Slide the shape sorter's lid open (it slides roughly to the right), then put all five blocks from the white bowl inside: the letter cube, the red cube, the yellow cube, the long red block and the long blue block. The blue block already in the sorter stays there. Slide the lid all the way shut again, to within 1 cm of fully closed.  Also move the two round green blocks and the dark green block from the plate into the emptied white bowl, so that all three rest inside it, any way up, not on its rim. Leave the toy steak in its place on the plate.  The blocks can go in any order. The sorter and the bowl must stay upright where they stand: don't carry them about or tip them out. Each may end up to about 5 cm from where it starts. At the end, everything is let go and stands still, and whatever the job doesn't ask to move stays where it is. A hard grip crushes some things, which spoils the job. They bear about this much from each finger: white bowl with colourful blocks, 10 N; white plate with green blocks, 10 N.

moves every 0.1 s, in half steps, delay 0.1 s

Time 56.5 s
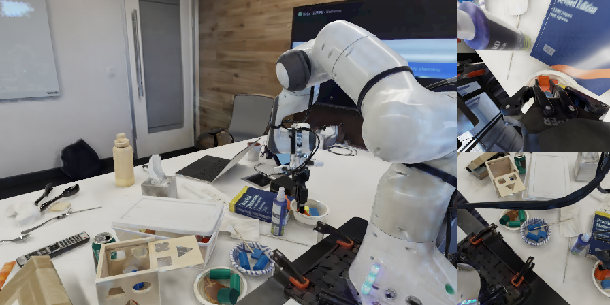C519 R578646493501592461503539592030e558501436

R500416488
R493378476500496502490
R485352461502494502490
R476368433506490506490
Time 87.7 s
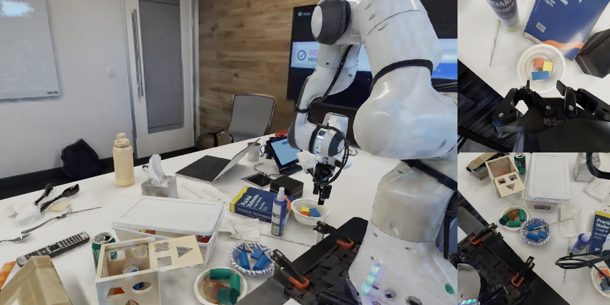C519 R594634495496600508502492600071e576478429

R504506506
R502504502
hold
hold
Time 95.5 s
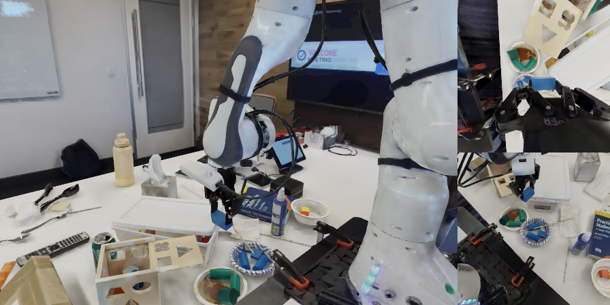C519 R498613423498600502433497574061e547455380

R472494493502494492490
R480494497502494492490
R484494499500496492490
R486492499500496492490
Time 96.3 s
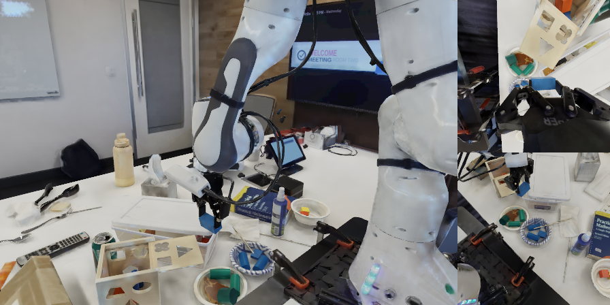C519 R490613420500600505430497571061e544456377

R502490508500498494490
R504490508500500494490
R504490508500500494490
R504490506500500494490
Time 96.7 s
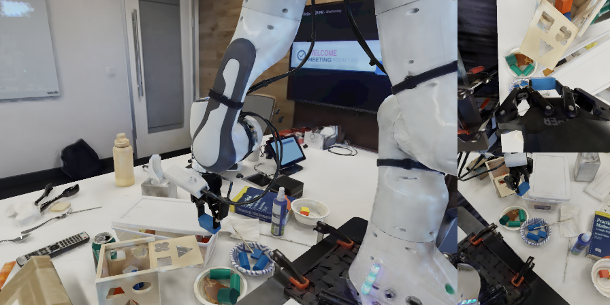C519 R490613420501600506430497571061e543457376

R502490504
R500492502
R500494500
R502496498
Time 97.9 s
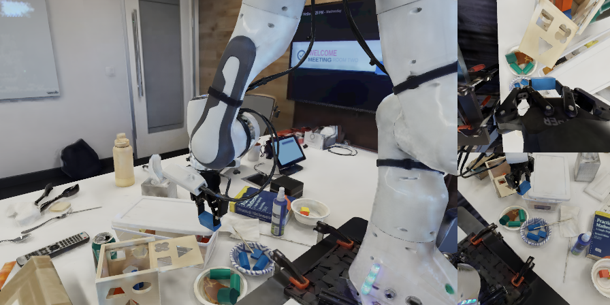C519 R490612421504600506430498571061e543456376

R504500498
R504500498
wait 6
R474500489502494500490
R449500478502488500490
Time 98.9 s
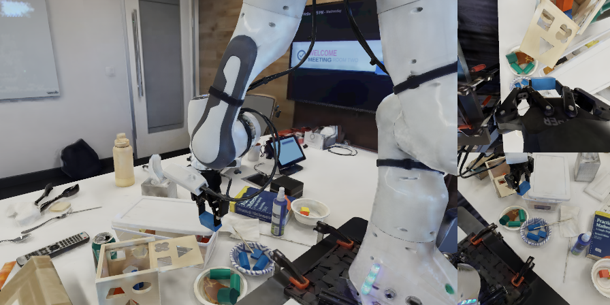C519 R490612420504600506429499571061e544456375

R423498467504484498490
R407500463506482498490
R401506460506482496490
R401512464508482494490
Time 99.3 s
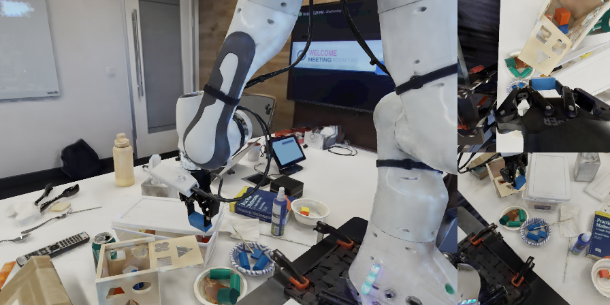C519 R482610415502600508424497565061e543456373

R401518468508482494490
R401520468508482494490
R401522468508484494490
R401522468508484494490
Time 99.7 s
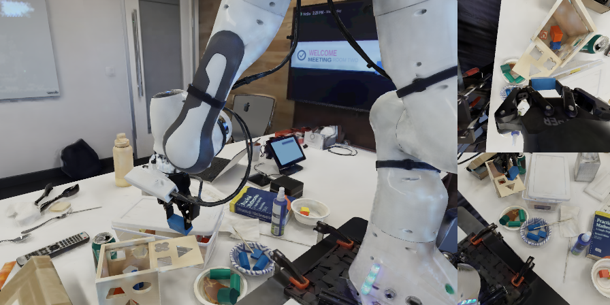C519 R469608410502599511418495557061e538459369

R399522466508482492490
R399522464508482492490
R397526464508480492490
R397532464508480492490
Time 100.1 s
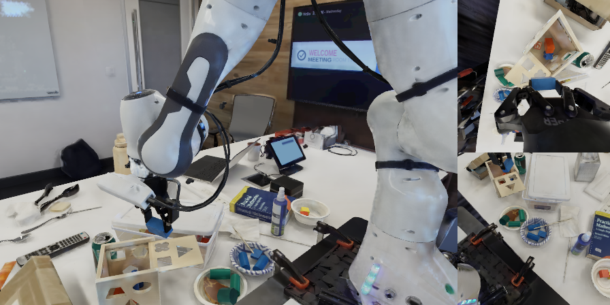C519 R458608405503599514414495550061e534462366

R407554469506484494490
R415574473506486494490
R438598486504490494490
R458616496504494494490
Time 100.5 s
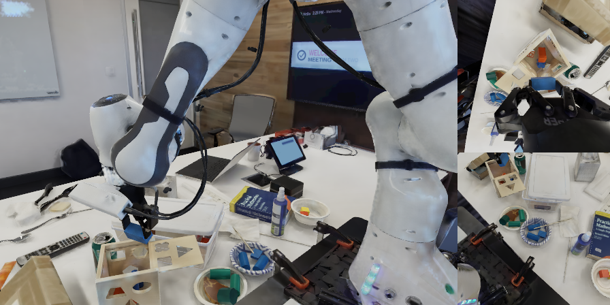C519 R445610400503598518409495542061e527468363

R472618501
R476614501
R476602497
R476592493
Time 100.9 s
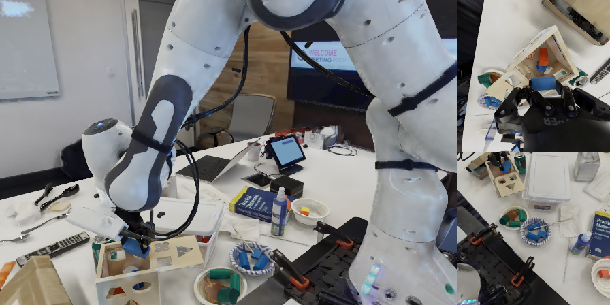C519 R444623401506598521408497540061e519477362

R478586491
R482584489
R482570487
R484554487496500504490
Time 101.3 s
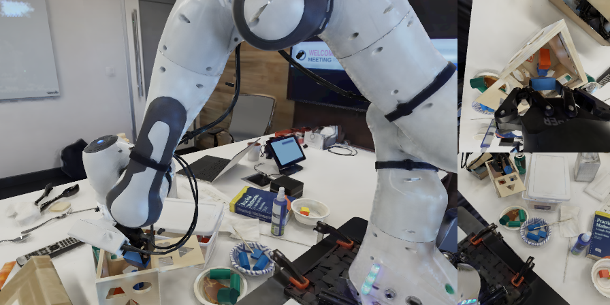C519 R443631402506598521408497539061e515483363

R485542485496502504514
R485534485494502504507
R487532485494502504507
R487532485494502504500
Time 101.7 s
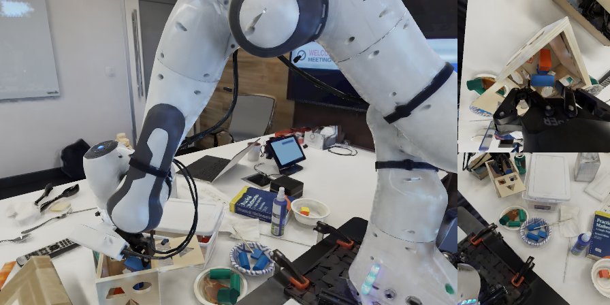C519 R443633402506598521408497540067e514485363

R490530488
R492524492
R496514496
R498504500
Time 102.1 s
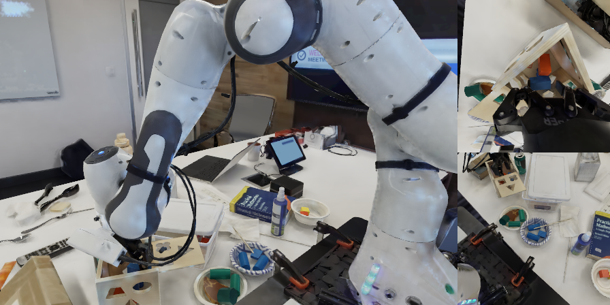C519 R441637400504598519409496541067e513487363

hold
R500494502
R502494500
R504496498
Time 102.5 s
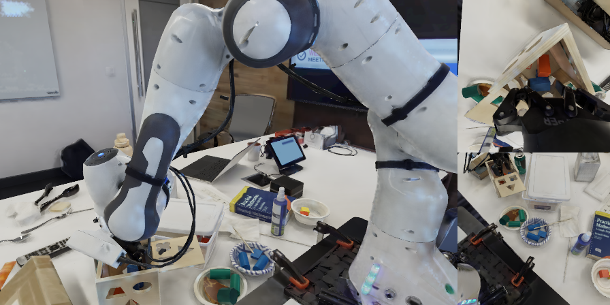C519 R441637400504598519409496540067e512488364

R504496498
R508490496500500498500
R514484497500500496500
R516454495
R518424495
R518388489
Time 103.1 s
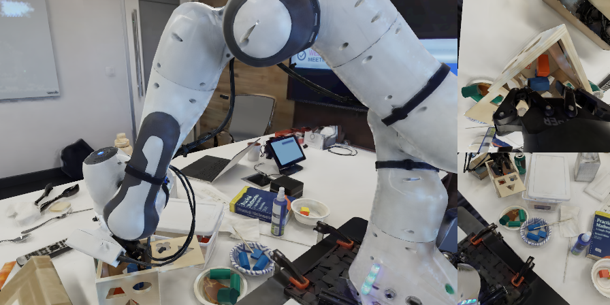C519 R440636400504598519408496540067e513487364

R519362483500500498500
R523388485
R531426487
R536466493504500494500
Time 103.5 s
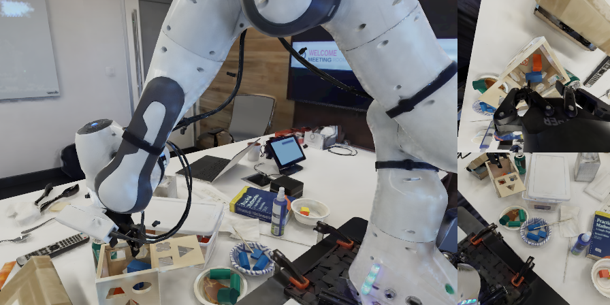C519 R438620398502598517409494540067e519478363

R536490501504500492500
R530498503504500492500
R524496505504500494500
R516492505504500496500
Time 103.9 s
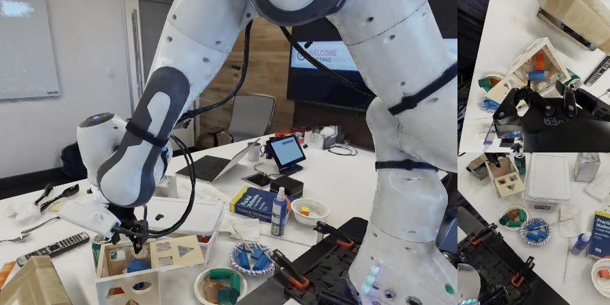C519 R440619398503598517409496540067e521475362

R510490502
R506490500
R502492498
R502496500
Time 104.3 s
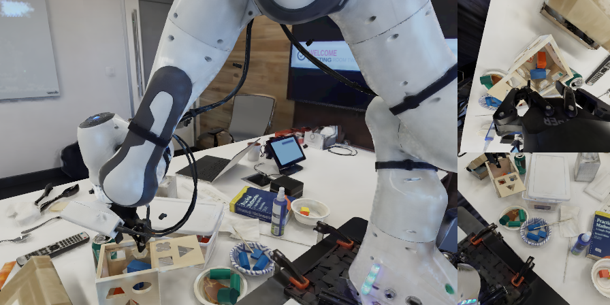C519 R442618398504598519408497539067e521474362

hold
hold
hold
hold
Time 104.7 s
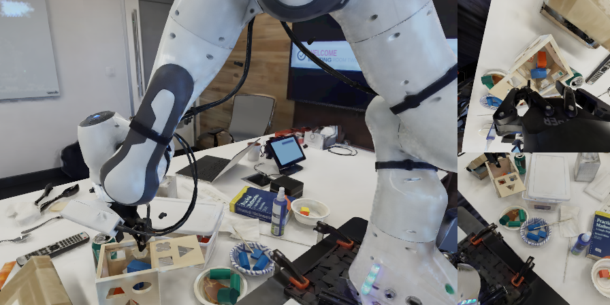C519 R442617398505598519409497540067e522474362

R496502500
R496502500
R496502500
R496502500
R496502500
R496502500
R496502500
R496502500
R496502500
R496502500
R524502513498498500500
R551500524496496502500
R553500526496496502500
R571494531492494502500
R581488533490492502500
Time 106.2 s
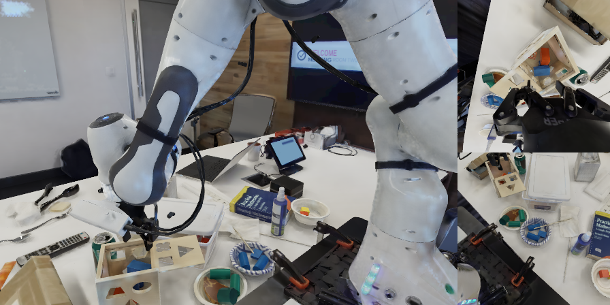C519 R447619401505598518409497541067e523473363

R589484531490492504500
R595482532488492506500
R599482528488492506500
R597482526488492506500
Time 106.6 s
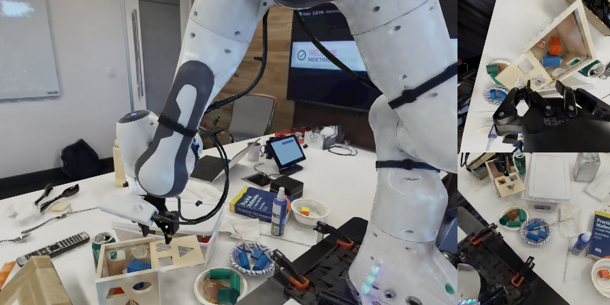C519 R459619408505599515408499539067e527468368

R597482526488492506500
R597482526486492505500
R593482525486494505500
R593480525488494508500
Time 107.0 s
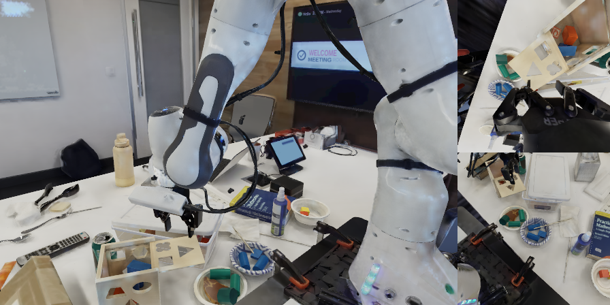C519 R472618414505599511407500536067e533464374

R593480527488494508500
R591482525488494508500
R591482527488494508500
R591482529490494508500
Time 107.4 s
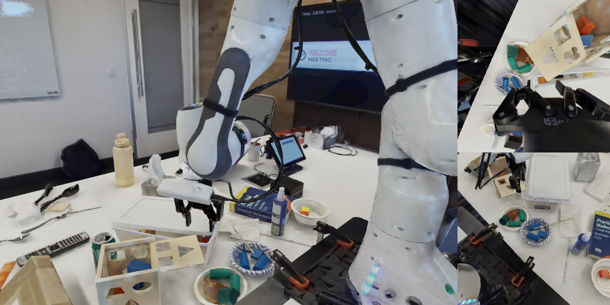C519 R486617419504600506406502533067e539460380

R589482529490494508500
R589482529492494508500
R589480531494494506500
R587482531498496506500
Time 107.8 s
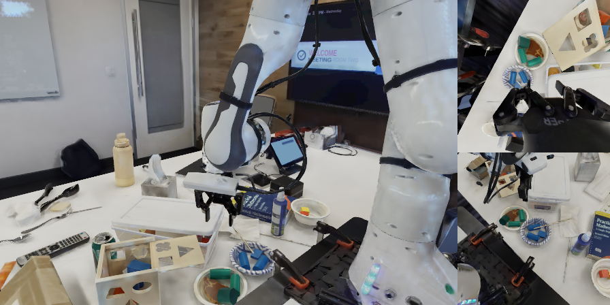C519 R499617425503600501405502531067e546457385

R589482531498496506500
R589482531500494506500
R587482533500494506500
R589482533500494506500
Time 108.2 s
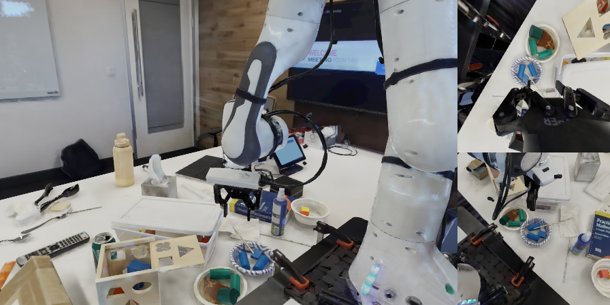C519 R512616430503600500404503529067e552455388

R589482535502496506500
R589482535502496506500
R589484537502496506500
R591484537502496504500
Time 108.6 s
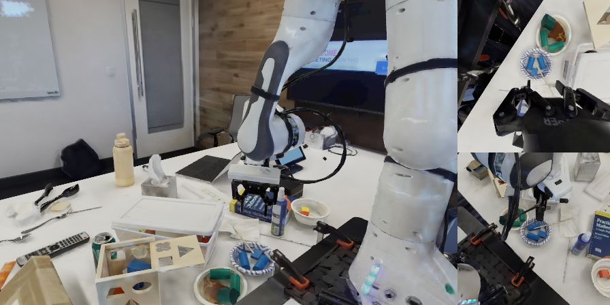C519 R525615436502600499404502526067e558453390

R589484539502496504500
R589484541502494504500
R590484543502494504500
R588486543504494504500
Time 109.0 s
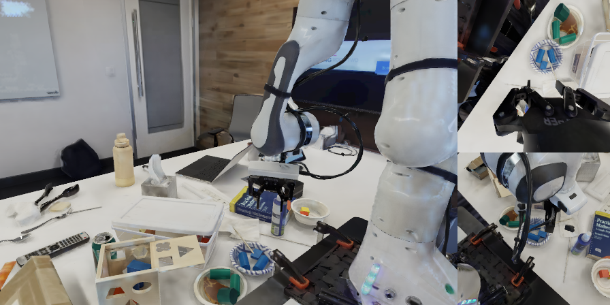C519 R538615442502600499403502524067e564453393

R590488547504496504500
R588490549504494504500
R586492549504494504500
R584494555506494504500
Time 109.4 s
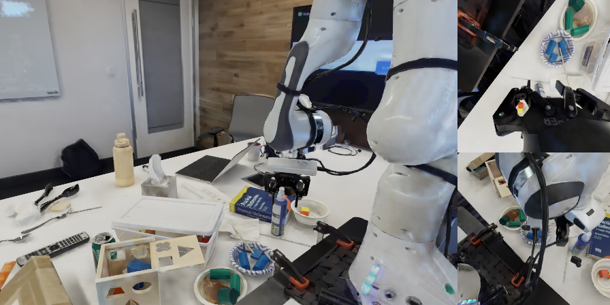C519 R551614448501600499402502521067e569452395

R580498563506494504500
R576500567506494504500
R571508573506494504500
R567516577506496504500
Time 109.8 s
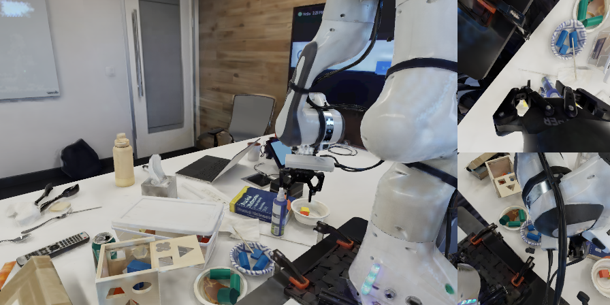C519 R563613456500600501402500518067e574453398

R563522578504496504500
R555530584504496504491
R549536590504494502491
R543540590504494502493
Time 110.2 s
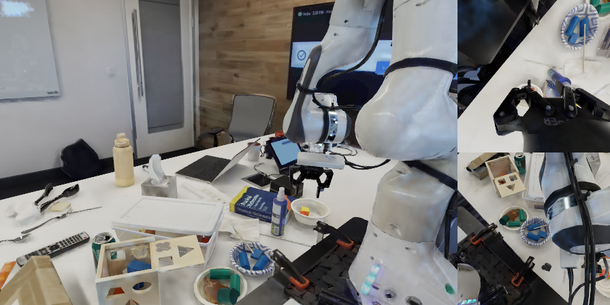C519 R573615466499600503401498516062e577455404

R532546595502496502495
R524550597502496504495
R520552597502496504495
R518556597502494504494
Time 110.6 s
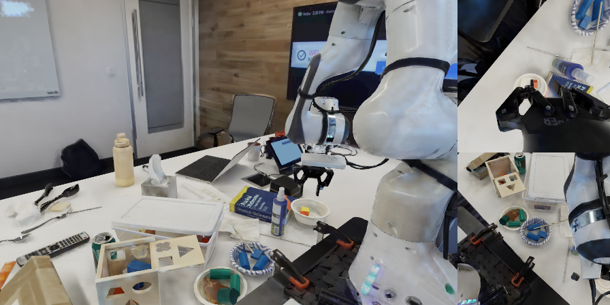C519 R578619478499600505401498514053e579461412

R520558595502494504495
R521556589500496504500
R516546567
R518544555
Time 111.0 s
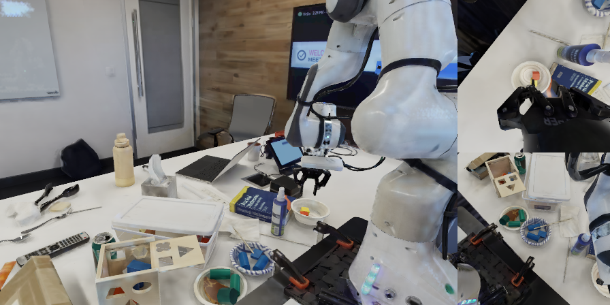C519 R581625490498600507401497512048e581468421

R516540545
R519536539498498504500
R517532533
R517530529
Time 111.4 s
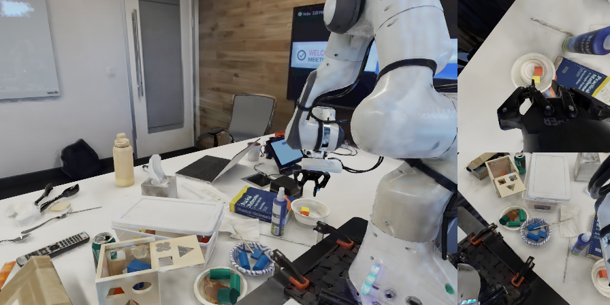C519 R583629497498600507401497511048e582473426

R513526523
R511524520
R509522518
R509522518
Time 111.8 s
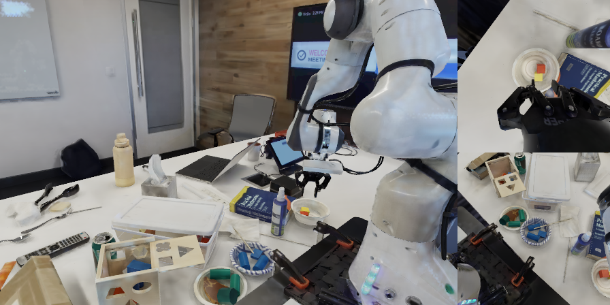C519 R585632500498600507401497511048e583476428

R509520516
R508518512
R506514508
R504512504
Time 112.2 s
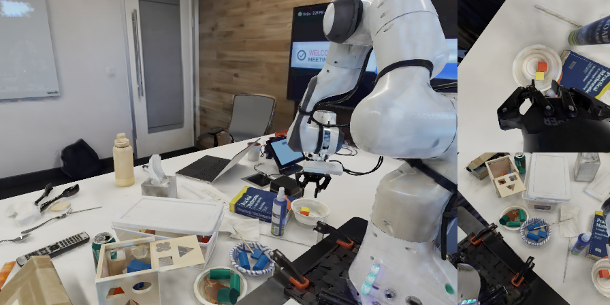C519 R586633501498600507401497511048e584478429

R502510502
R502508502
R502508502
R502506502
